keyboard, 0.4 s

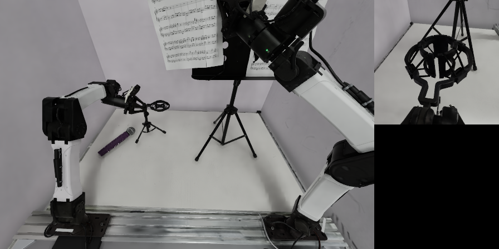R 91 6 491, -56 -44 70, -81 11 -58, 9. L -212 448 642, 93 35 9, 10 -2 -99, 35. Camera 676, 1 66 76, 100 -2 0

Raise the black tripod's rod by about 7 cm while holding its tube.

R> a4 f1 w1 x9 L> x35
